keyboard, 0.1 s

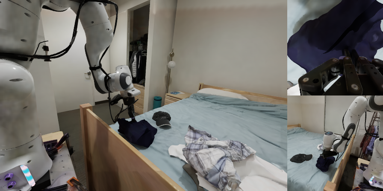R -44 355 690, 24 97 1, -3 0 100, 9. Camera 594, 2 26 96, 100 -6 0

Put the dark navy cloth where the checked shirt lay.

> a2 f2 x9
